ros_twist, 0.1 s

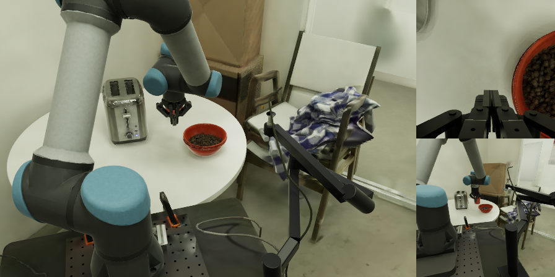R 600 -237 142, 16 -1 -99, -15 -99 -1, 1. Camera -537 -5 834, 79 -25 -55, -30 -95 1

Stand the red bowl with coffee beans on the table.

twist: {linear: {x: -0.007, y: -0.087, z: 0.039}, angular: {x: 0.03, y: 0.36, z: -0.03}}
gripper: {position: 0.000}
